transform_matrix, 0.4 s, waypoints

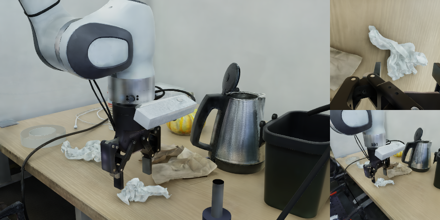R 326 -137 50, 0 0 -100, -100 -5 0, 76. Camera -87 -608 384, 70 65 -29, 68 -73 0
matrix: 0.049 -0.999 -0.003 0.326 -0.999 -0.049 -0.004 -0.137 0.004 0.003 -1.000 0.050; gripper: 0.076

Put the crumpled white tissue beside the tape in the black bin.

matrix: 0.049 -0.999 0.002 0.328 -0.999 -0.049 0.000 -0.138 0.000 -0.002 -1.000 0.016; gripper: 0.077
